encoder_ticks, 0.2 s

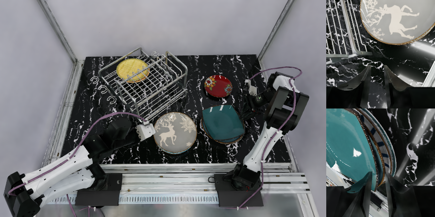R joints -26 125 93 -77 -31 -40, 307 -378 64, -4 57 -82, 15 -81 -57, 19. L joints -49 46 31 -22 1 25, 184 116 145, 51 -62 -60, -86 -39 -32, 21. Camera -169 11 963, 50 1 -86, 0 -100 -1
1749,3468,3102,1170,1699,1588,19,1486,2575,2399,1799,2063,2332,21

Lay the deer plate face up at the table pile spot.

1753,3465,3101,1150,1681,1593,20,1287,2607,2363,1853,1868,2356,20
